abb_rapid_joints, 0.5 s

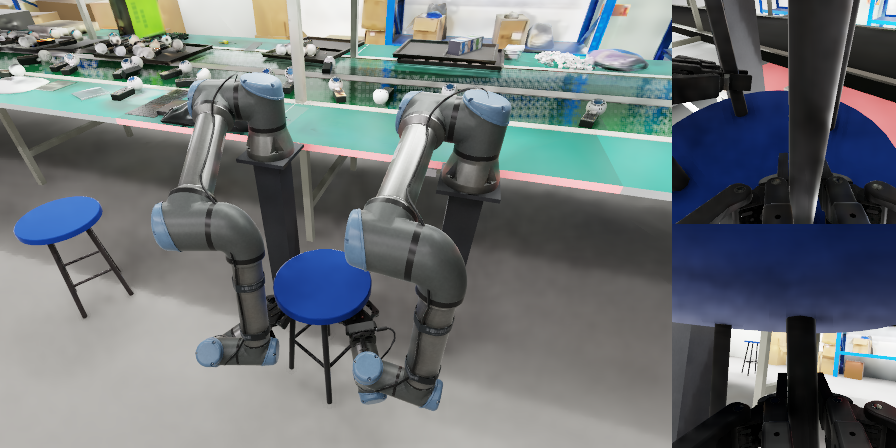R joints 87 -196 -68 -115 61 -179, -182 -28 411, 85 44 28, 42 -90 12, 21. L joints -253 -203 -55 -142 145 -34, -250 139 407, 66 -65 37, 69 72 3, 20. Camera -962 -248 1304, 75 26 -61, 32 -95 -2
T_ROB_R: MoveAbsJ [86.5,-195.7,-68.5,-114.7,60.6,-179.0], vmax, fine, tool0;
T_ROB_R: g_MoveTo 21.1;
T_ROB_L: MoveAbsJ [-252.6,-203.1,-55.2,-141.6,145.4,-33.9], vmax, fine, tool0;
T_ROB_L: g_MoveTo 20.0;

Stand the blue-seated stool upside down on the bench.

T_ROB_R: MoveAbsJ [85.9,-169.1,-103.2,-86.1,59.6,-192.8], vmax, fine, tool0;
T_ROB_R: g_MoveTo 0.5;
T_ROB_L: MoveAbsJ [-251.0,-186.2,-79.6,-126.7,144.1,-45.6], vmax, fine, tool0;
T_ROB_L: g_MoveTo 0.0;
